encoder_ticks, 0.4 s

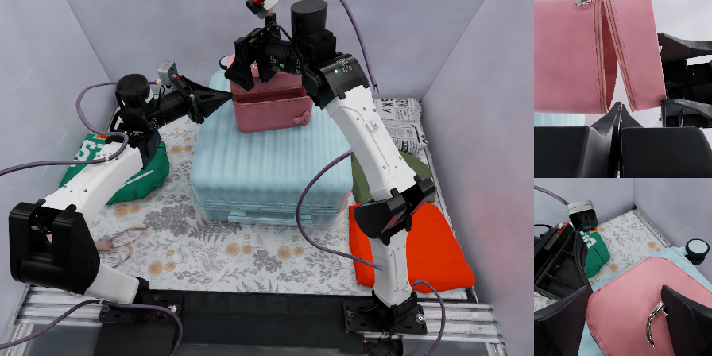R joints 32 123 147 -37 -28 -2, 445 69 414, 49 85 -22, 86 -51 -6, 74. L joints -9 88 67 21 43 -91, 408 101 359, 62 -79 -1, 1 0 100, 0. Camera -97 -3 847, 51 0 -86, 3 -100 1
2416,3450,3719,1628,1735,2025,74,1947,3052,2808,2287,2542,1018,0

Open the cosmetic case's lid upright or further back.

2417,3450,3719,1627,1735,2023,34,1926,3069,2826,2283,2523,1016,0
